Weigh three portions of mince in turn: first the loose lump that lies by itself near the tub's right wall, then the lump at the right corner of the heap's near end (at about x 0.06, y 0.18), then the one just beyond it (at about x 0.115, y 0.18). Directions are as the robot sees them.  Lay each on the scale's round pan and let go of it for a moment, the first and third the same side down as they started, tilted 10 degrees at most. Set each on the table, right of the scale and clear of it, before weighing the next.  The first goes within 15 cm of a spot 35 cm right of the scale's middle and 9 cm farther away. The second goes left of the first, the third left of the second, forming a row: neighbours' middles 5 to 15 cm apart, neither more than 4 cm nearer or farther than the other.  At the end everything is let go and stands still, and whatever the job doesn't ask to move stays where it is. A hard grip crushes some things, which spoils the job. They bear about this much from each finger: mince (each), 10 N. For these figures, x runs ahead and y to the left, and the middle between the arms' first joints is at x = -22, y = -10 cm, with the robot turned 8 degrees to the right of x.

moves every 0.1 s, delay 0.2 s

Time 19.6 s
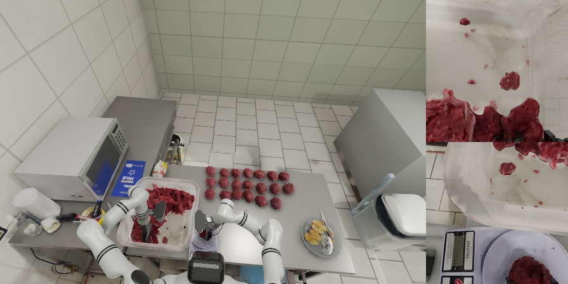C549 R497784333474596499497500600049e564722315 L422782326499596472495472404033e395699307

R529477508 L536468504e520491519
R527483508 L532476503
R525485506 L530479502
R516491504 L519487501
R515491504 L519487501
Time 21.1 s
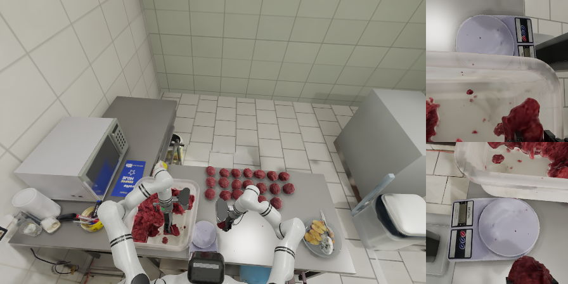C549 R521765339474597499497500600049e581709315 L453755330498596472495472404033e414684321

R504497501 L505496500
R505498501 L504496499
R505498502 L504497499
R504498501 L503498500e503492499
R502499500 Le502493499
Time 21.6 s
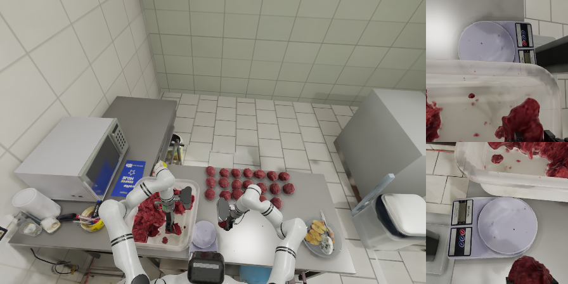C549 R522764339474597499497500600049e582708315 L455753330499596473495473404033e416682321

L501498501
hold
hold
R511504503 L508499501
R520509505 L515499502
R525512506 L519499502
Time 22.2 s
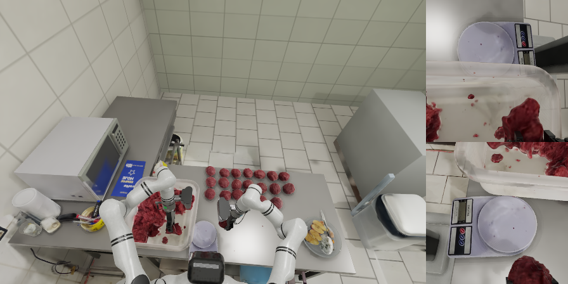C549 R523764340474597499497500600049e583708314 L456753330499596473495473404033e417680321

R525512507 L520500502
R525512507 L520500502
R525512507 L520500502
R525512507 L520500502
R526512507 L520500502
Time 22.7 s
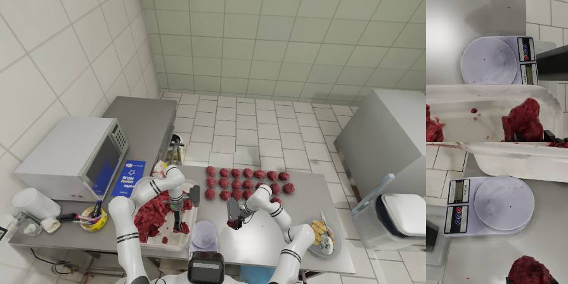C549 R535770342474597499496500600049e590711309 L466753332499596473495473404033e425680324

R526512507 L520500502
R526512507 L520500502
R525512507 L520500501
R526512507 L520500501e522495501
R526512507 L520500501e522495500
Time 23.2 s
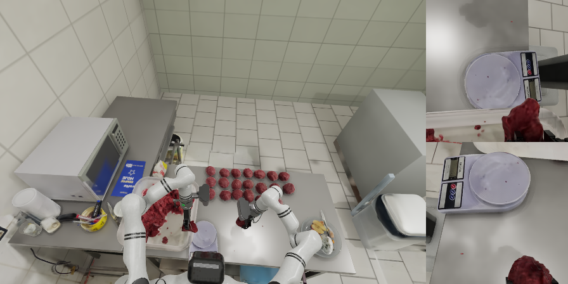C549 R548776345474597499497500600049e595713305 L476752333499596473495473404033e434680326

R526512507 L521498502
R525512507 L521500501
R526513506 L520501501
R526513506 L519504501
R526513506 L518507501
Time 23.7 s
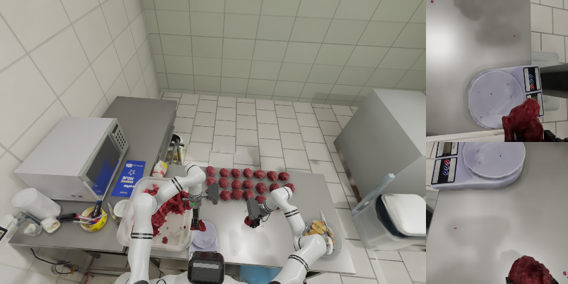C549 R560782349474596499497500600049e599714301 L487752334500596473495473404033e445679327

R523516506 L515511501
R522518505 L513515501
R517522504 L508518500
R512525503 L505519500
R506522501 L501521500
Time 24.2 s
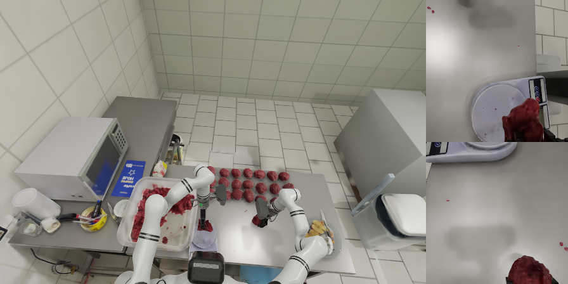C549 R572790352474597500497500600049e600715300 L495757335499596473495473404033e454682326

R502517500 L499521499
R500509500500500500517 L497521499
R500504499500500500517 L497521499
R500502500500500500511 L497522499
L498521499
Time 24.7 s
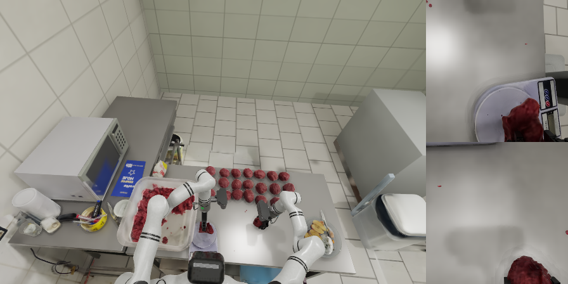C549 R575798352474597499498500600059e598717300 L495767336499596473495473404033e454687327

L499513499
L499511499
L499513499
L498514499
L499508499
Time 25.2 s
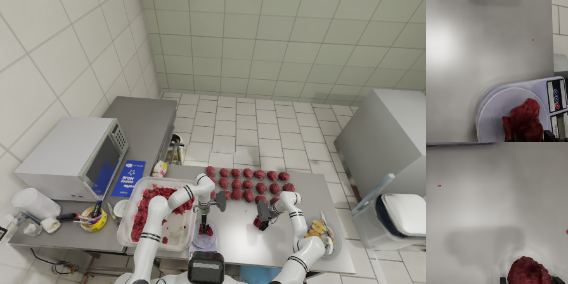C549 R575798352474597499498500600065e598718300 L495775336499596473495473404033e453692328

L499506499
L499507499
L499507499
L499506499
L499506500
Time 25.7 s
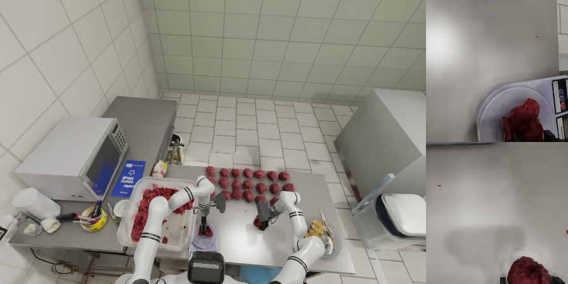C549 R575798352474597499498500600065e598718300 L495779335499596473495473404033e453694328

L499507500
L499506500
L499504500
L499502500500500500521
L499501500500500500521
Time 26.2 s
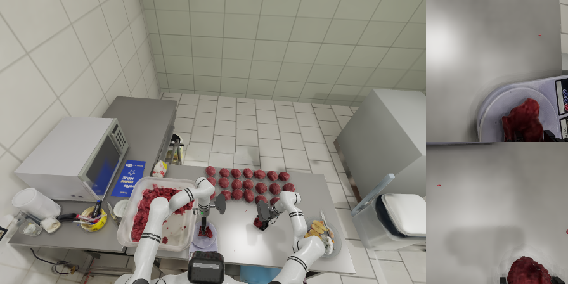C549 R575798352474597499498500600065e598718300 L494781335499596473495473404033e453695328

L499501499500500500514
hold
hold
hold
hold
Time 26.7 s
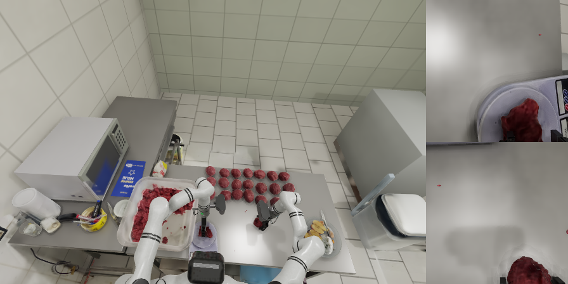C549 R575798352474597499498500600065e598717300 L494782335499596473495473404053e453695328

R502487500 L500487502
R504475500 L500473504
R504459501501500500495 L501457506501501500496
R503451499500501500495 L500448507503501500500
R494457498500501500494 L494454507504501499500
R485467496501500500494 L485464507504501499500
R479479493501499500494 L477480505503501500500
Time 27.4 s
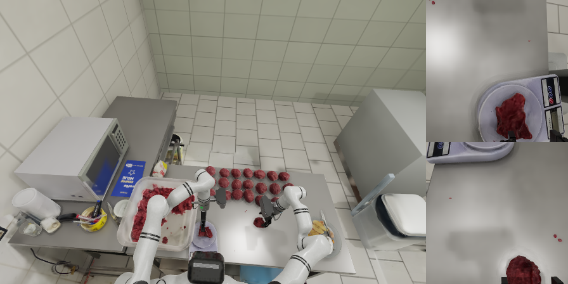C549 R575782352474597499499500600060e601711301 L494765337499597475494475403051e452686327

R478488493500500500494 L473491503503500500500
R476494493 L471501501
R474497493 L472505501502500499500
R472498492 L472508500503500499500
R473498492 L472508501503500500500e468508497
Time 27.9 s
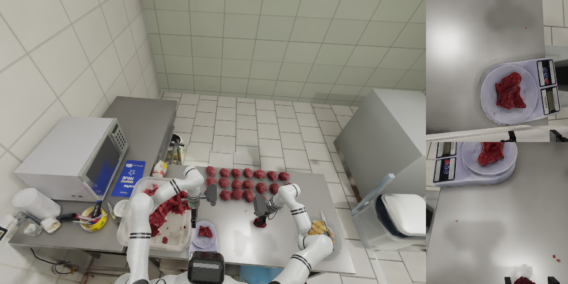C549 R565774349474597500500500600052e601709301 L482758339499598480492480402050e439681327

R473498492 L472508502503500500500e471509496
R473499492 L471509500
R473499492 L471509500502500500500
R474499492500500500500 L472509501503500500500
R474498492 L472509501503500499500
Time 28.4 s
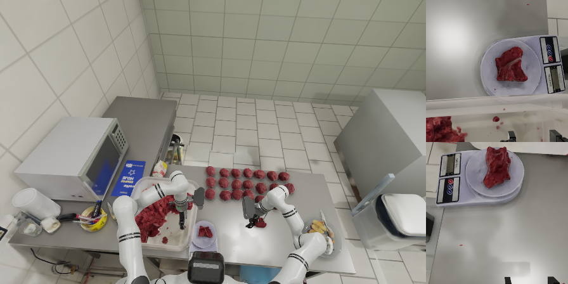C549 R551773345474597500500500600052e598711303 L468762339499599484491484402050e424683324

R474499492 L472508501503500499500
R474499493 L472508500503500500500
R474499493 L472508500
R473498493 L472509501502500500500
R473498493500500500500 L472509501503500500500
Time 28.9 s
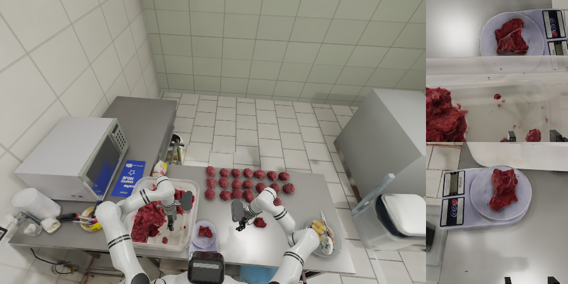C549 R538773342474597500501500600052e592713307 L454767338499599489490489401050e410684319

R473498493 L472509500503500500500e476507483
R474499493 L471509500503500500500e477508482
R474499493 L470510498502500500500
R473498493 L471509499502499500500
R474498493 L474508500502499500500
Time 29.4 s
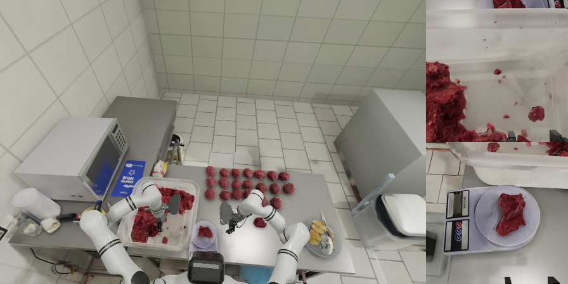C549 R524772338474597500502500600052e585714311 L440772339500600494488494401050e399686311

R479498494 L478506500502500500500
R483499496500500500500 L483505500
R490500498 L490503500
R492500498 L492502500501500500500
R493499498 L492502501
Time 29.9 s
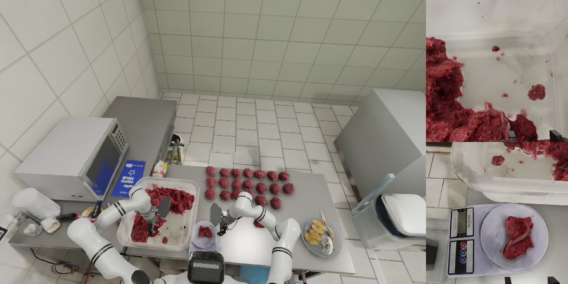C549 R514772335474597500501500600052e578714315 L429775338500600497488497401050e393686303

R492499498 L491503499501500500500
R493500498 L493502500
R494500498 L494502500
R495499499 L495502500501500500500
R496499499 L495501501
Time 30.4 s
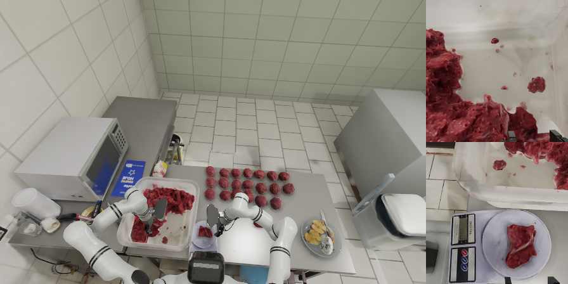C549 R510771334474597500501500600052e575714316 L425776338500600499488499401050e390686301

R496500499 L495501500
R496500499 L496501500
R497500499 L497501500
hold
hold
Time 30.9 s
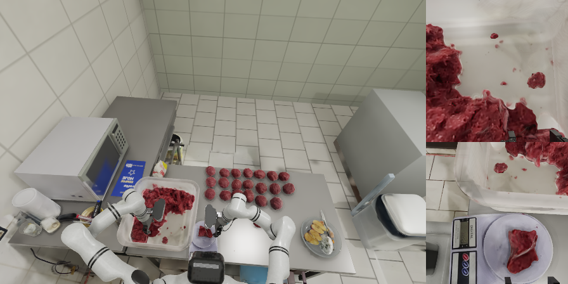C549 R508771334474597500501500600052e573714316 L423777338500600499488499401050e389686299

hold
R493505501500501500500 L500510502
R486510501500502500500 L501520502501501499500
R482514500 L501527499
R482516500500501500500 L501528498
R484518500 L502523498
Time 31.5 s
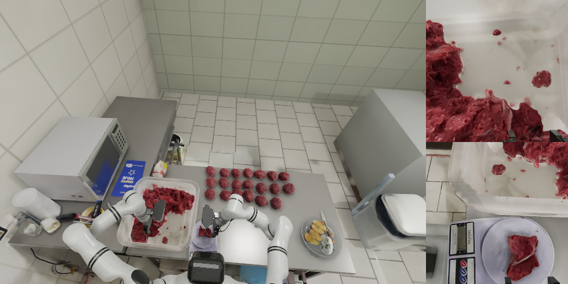C549 R505774334474597501503500600052e571715316 L423782339500600501488501401050e389689299

R486520500500501500500 L502517499
R489521500 L500510494
R491522499 L499505489
R494518499 L499502488
R496514499 L499501488
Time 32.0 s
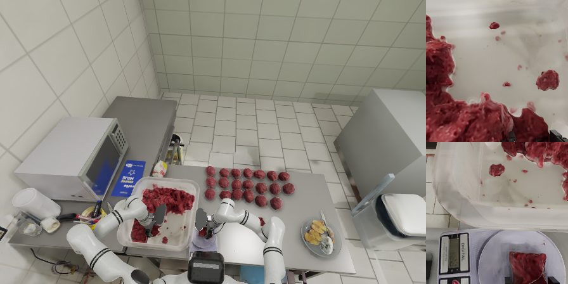C549 R498784335475597502505499600052e565719316 L423791338501600501487501401050e389694299

R499507500500501500495 L499509491
R500502500500501500495 L499518494
R500500500500500501494 L499520493
R500500500500500500494 L499517491497499501500
R500500500500500500494 L499512491497499501495e501512500
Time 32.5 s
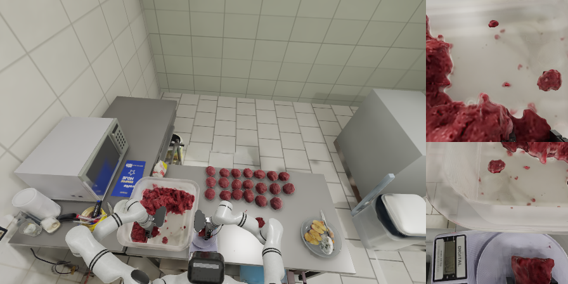C549 R496788335474597502505499600047e564722315 L423794338501600503487503401050e388695298

R501500501500500500494 L499506490497500500495e500509499
R501500500500500500495 L499504490497500500494
L499503491497500500494
L499503491497500500494
L499503490497500501494
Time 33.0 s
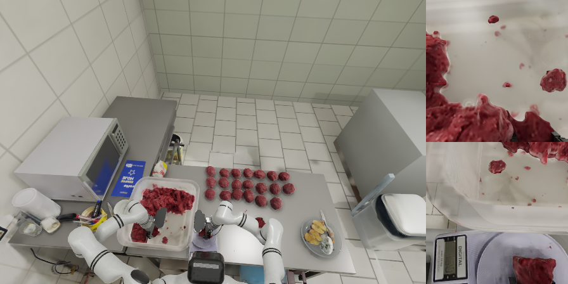C549 R496788334474597502505500600041e564722315 L423797338501600503487503401046e388699298

L499503490497500501494
L499503490497500501494
R500500500500500500495 L499502490497500500494
R500500500500500500507 L499502490497500500495
R501497500 L499495489497500500495
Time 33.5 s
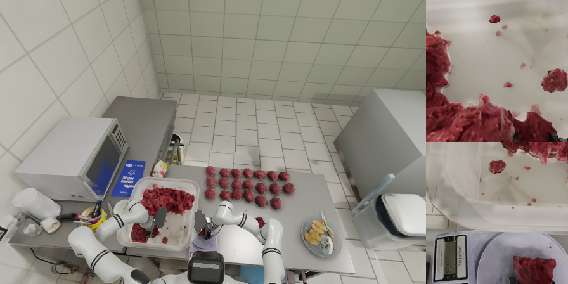C549 R496788334474597502505499600041e565722315 L423797338500600503488503401040e388699298

R502494500 L500489489497500501507
R503489500 L504477491
R503486501 L509467499
R503488501 L508471500
R507487501 L513475499
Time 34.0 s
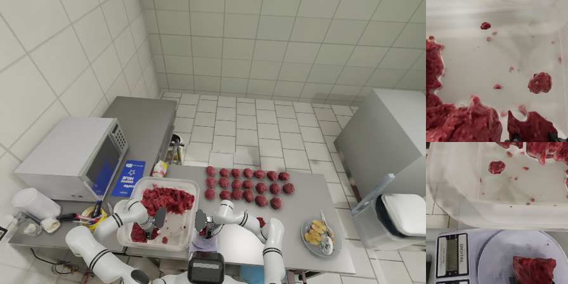C549 R498786334474597502505500600040e566721315 L424790334500600500488500401039e388695298

R510484502 L521474499
R512483504 L526473500
R514485504 L527476500
R516486504 L529477500e514498517
R517486505 L531478500e516499518
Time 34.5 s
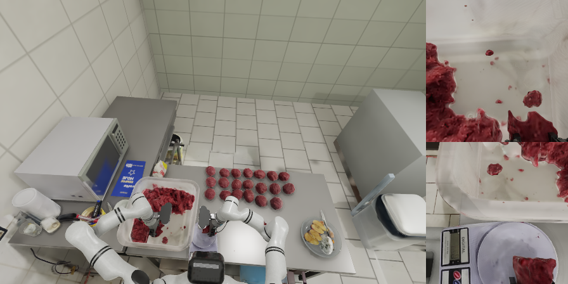C549 R502778336474597502505500600040e569717316 L433777334500600500489500401039e392689302

R517487505 L530480499
R515490504 L528481499
R512492503 L524483500
R509493502 L519487500
R507494502 L515489500
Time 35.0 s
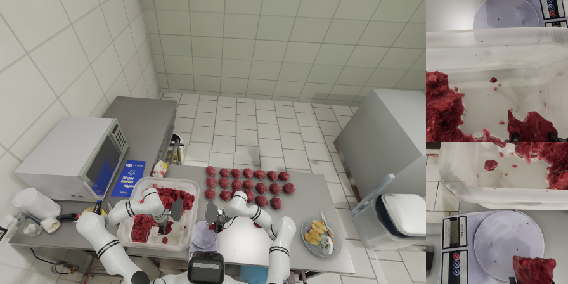C549 R510772338474597502505499600040e574714316 L447767334500600500488500401039e399686311

R506496502 L512491499
R504496501 L510493499
R504497501 L508494499
R503497501 L506495499
R502498501 L505496499
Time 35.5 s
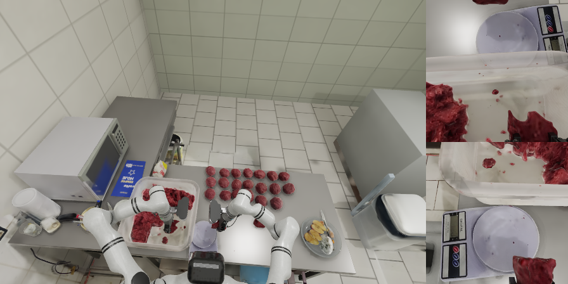C549 R514770339474597502505499600040e577712316 L453762334500600500488500401039e404684315

R501498500 L505497500
R502498500 L505497500
R502498500 L505497499
R501498500 L504497499
L503498499
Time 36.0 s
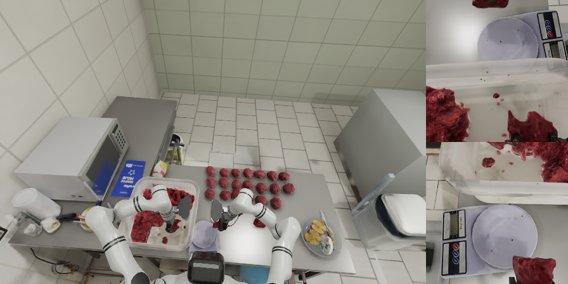C549 R515769339474597502505499600040e578711315 L455760335500600500488500401039e406683316

hold
hold
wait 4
R509505503 L509500500
R519511506 L518500500
R525514507 L524500500
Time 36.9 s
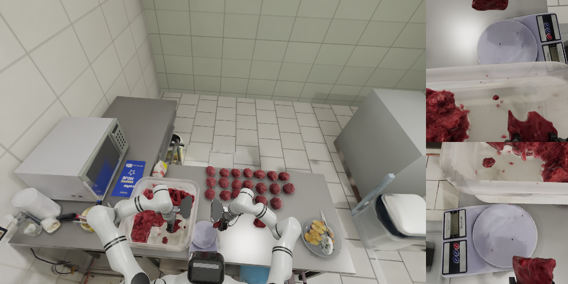C549 R516769339474597502504499600040e579712315 L457760334500600500488500401039e408683317

R525514507 L524500500
R525515507 L524500500
R526515507 L525500500
R526515507 L525500499
R526514507 L525500499
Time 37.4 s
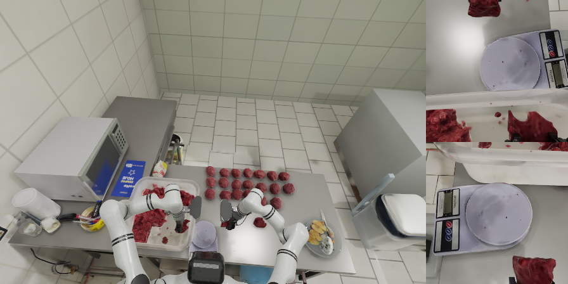C549 R527775343474597502504499600040e586715311 L468760334500600500488500401039e417683322

R526514508 L525501500
R525514508 L525501500
R525515507 L525500500
R525515507 L525500500
R524518506 L525502499e523507504
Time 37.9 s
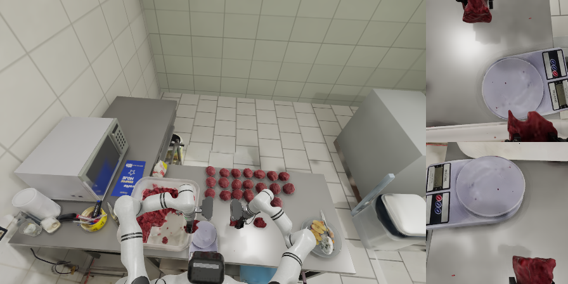C549 R540782346474597502504499600040e592717306 L480760334500600500488500401039e429684326

R522520506 L525504499e523509504
R517523504 L522510499
R513525503 L519514499
R506522500 L513519499
R503518499 L509522499
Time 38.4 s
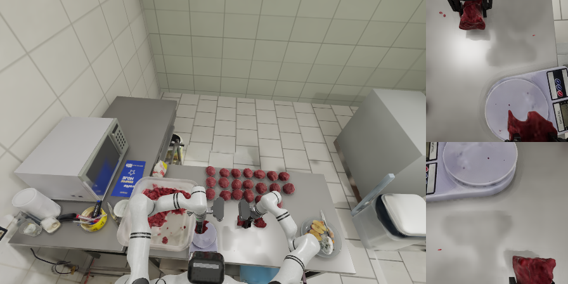C549 R551792350474597502505499600040e595720302 L492763334500600500488500401039e440687328

R499510500499500500519 L503524499
R500505499499500500519 L501524499
R499501500500500500512 L499525499
L499525500
L499514499
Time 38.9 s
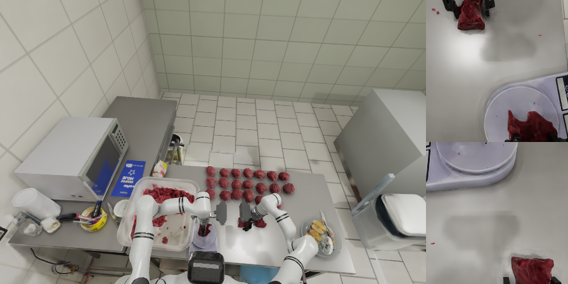C549 R552797350474597501505500600057e594722301 L495774334499600500488500401039e442693328

L500512499
L500515500
L499516499
L501508499
L501507499
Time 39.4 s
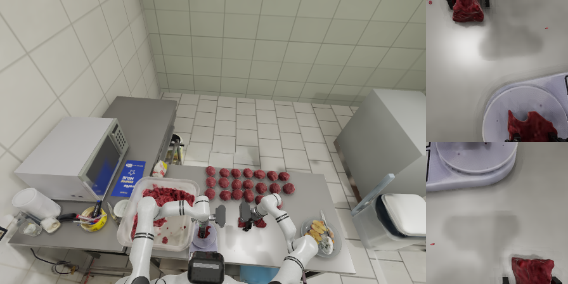C549 R552798350474597501505500600058e594722301 L494782334499600500488500401039e442698328

L500508500
L500508500
L501506500
L500506500e498509499
L500506500e498509499
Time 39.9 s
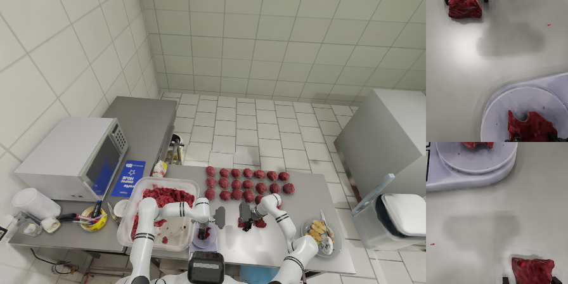C549 R552798350474597501505500600058e594722301 L494786334499600500488500401039e442700328

L500506499
L500505500
L500504500500500499519
L500503500500500499519
L500501500500500500512
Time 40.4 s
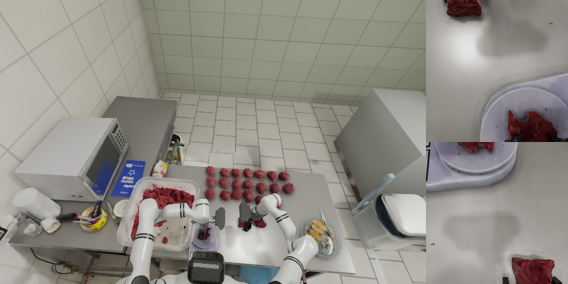C549 R552798350474597501505500600058e594722301 L494788334500600500488500401042e442703328

hold
hold
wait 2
R501488500 L500488500
R503475500 L500476500
R504459500 L501460501
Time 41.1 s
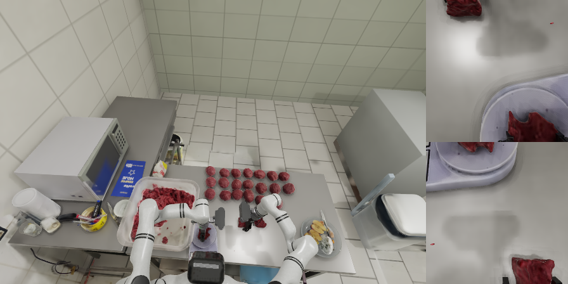C549 R552797350474597501505500600058e595721301 L494788334500600500488500401056e441702328

R504450499 L499452501
R494457497 L495451501
R485467494 L490455501
R479479491 L483467501
R477487492 L479478501e481493498
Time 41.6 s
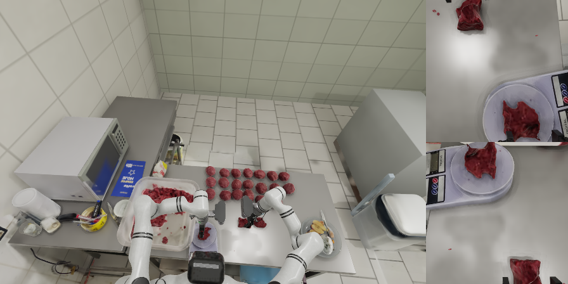C549 R551778348474597501506500600058e596714304 L493768333500600500488500401056e440692328

R475494492 L474488500e477500498
R473496491500498500500 L473494499
R473497491 L472498499
R473498491 L473500500
R474498491 L472501500
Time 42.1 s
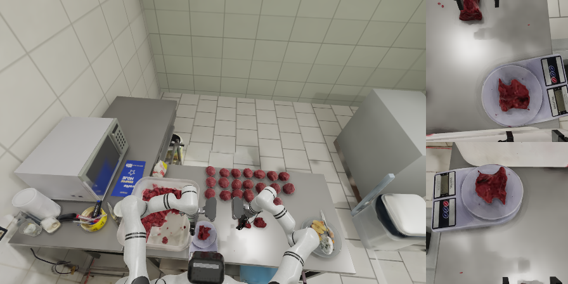C549 R538773344474597502506500600058e592713307 L482759333500600500487500401056e431688327

R474498491 L473500499
R474497491 L473500499
R473497491500498500500 L472501499
R473498491 L472501499
R473498491 L473501499
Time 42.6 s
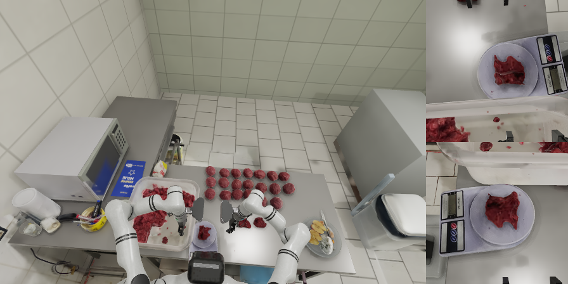C549 R525772339474597501506500600058e586713311 L468759333500600500487500401056e418688323

R476498492 L475500499
R479498494 L478500499
R483498495 L483500499
R490498497 L490500499
R492499498 L493500499
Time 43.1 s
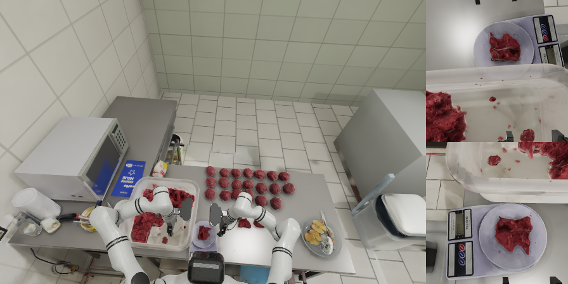C549 R513772335474597501505500600058e578714315 L456760332500600500488500401056e407688318

R492499498 L492500500
R491499497 L492500500
R493499498 L494500499
R494499499 L495500499
R495499499 L495500500
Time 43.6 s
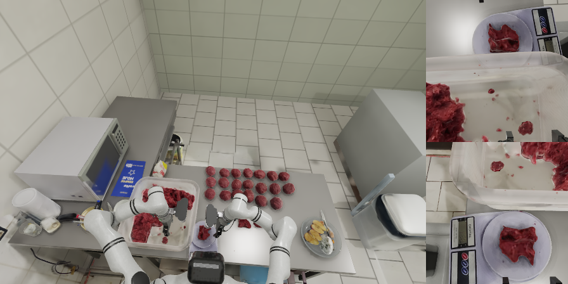C549 R509771334474597501505500600058e574713316 L452760332500600500488500401056e404688315

R495499499 L496500500
R495499499 L496500499
R495499499 L496500499
R497500499
hold
